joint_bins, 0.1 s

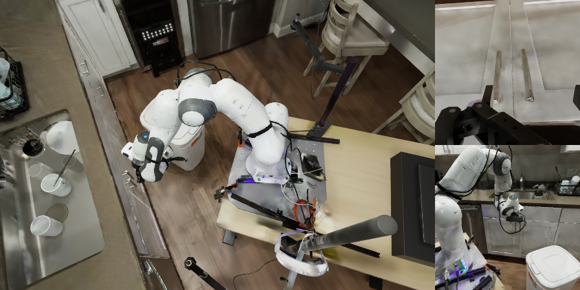R joints 2 44 17 -122 16 187 -42, 598 198 -200, 30 24 -92, -62 79 0, 88. Camera 71 500 1046, 12 -42 -90, -96 -28 0

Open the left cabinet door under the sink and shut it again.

130 135 127 134 128 129 128 140
